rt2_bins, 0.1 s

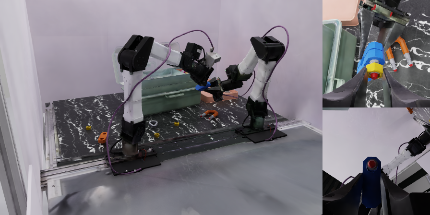R 242 -162 156, 28 94 -21, -73 6 -68, 26. L 204 -131 202, 37 -82 -44, -90 -20 -39, 22. Camera -919 553 583, 86 -35 -37, -38 -93 0

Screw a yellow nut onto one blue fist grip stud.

0 128 128 128 128 128 127 255 127 128 130 143 100 110 253
